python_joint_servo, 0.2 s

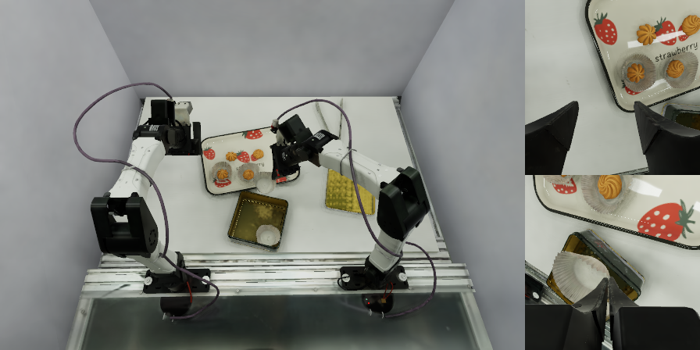R joints 38 103 84 -40 -12 24, 301 -1 140, 26 48 -84, 36 -85 -38, 1. L joints -1 89 76 -42 8 -1, 379 274 170, 56 -16 -81, -9 -99 14, 62. Camera -169 45 952, 50 -1 -86, -1 -100 0
right.servo_j([0.663, 1.790, 1.461, -0.695, -0.215, 0.422])
right.gripper.move(0.001)
left.servo_j([-0.018, 1.556, 1.326, -0.734, 0.143, -0.013])
left.gripper.move(0.062)

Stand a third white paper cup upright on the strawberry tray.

right.servo_j([0.572, 1.853, 1.540, -0.722, -0.268, 0.365])
right.gripper.move(0.000)
